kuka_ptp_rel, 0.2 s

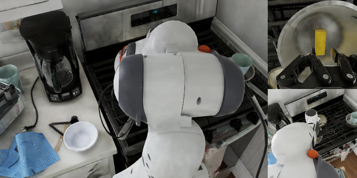R joints 2 -7 -15 -149 7 148 -24, 450 -83 109, 11 9 -99, -10 99 8, 43. Camera -243 115 969, 64 -14 -76, -22 -98 -1

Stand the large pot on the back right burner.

PTP_REL {A1 -0.50, A2 -4.40, A3 4.43, A4 -0.59, A5 -6.12, A6 -3.88, A7 5.59}
GRIP(42.9)
